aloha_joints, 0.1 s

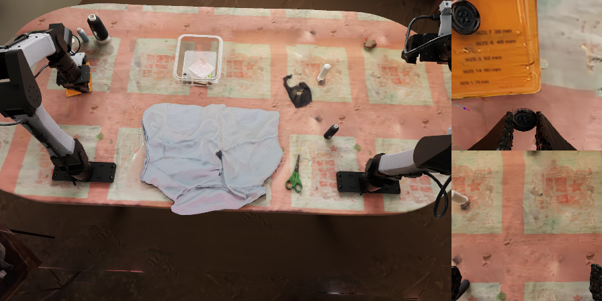R joints -14 77 99 -84 -6 -12, 275 -514 306, 47 -1 -88, -1 -100 1, 94. L joints 9 100 65 -55 0 0, 295 514 39, -1 0 -100, 16 -99 0, 19. Camera -266 -6 962, 35 1 -94, 4 -100 0
[0.161, 1.745, 1.128, -0.952, -0.006, -0.007, 0.20, -0.240, 1.346, 1.728, -1.470, -0.098, -0.214, 1.00]

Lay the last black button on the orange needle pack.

[0.220, 1.799, 1.232, -1.015, 0.000, 0.072, 0.17, -0.240, 1.346, 1.728, -1.470, -0.098, -0.214, 1.00]
